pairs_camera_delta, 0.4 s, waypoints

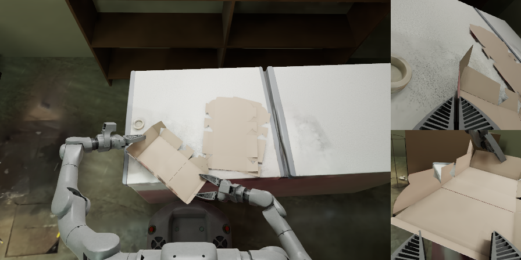R 19 276 1282, -86 -9 50, 25 -93 28, 89. L -274 37 1343, 80 -11 60, 60 24 -76, 3. Camera 1304, 2 -40 -92

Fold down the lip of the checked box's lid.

R: position x=+10 y=+5 z=-8 rotation rx=+6.5 ry=-2.5 rz=+0.5 grip=+1 | L: position x=+0 y=+0 z=+0 rotation rx=+0.3 ry=-0.1 rz=-0.1 grip=-3
